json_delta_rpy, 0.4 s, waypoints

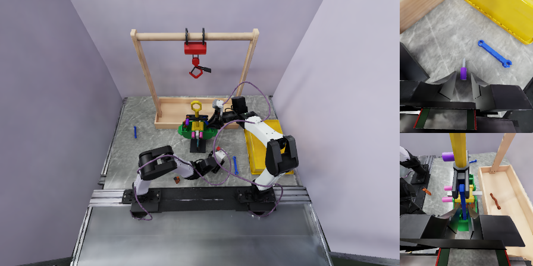R 335 -52 219, 6 96 -28, 100 -7 -3, 20. L 195 -112 22, 59 -64 -49, -74 -68 -1, 42. Camera -184 0 968, 53 -1 -85, -1 -100 0

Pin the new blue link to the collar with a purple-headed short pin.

{"right": {"position": {"x": 2.2, "y": -1.3, "z": 6.3}, "rotation": {"roll": -4.2, "pitch": -1.2, "yaw": 0.4}, "grip": 0.24}, "left": {"position": {"x": -0.1, "y": 0.0, "z": 0.0}}}
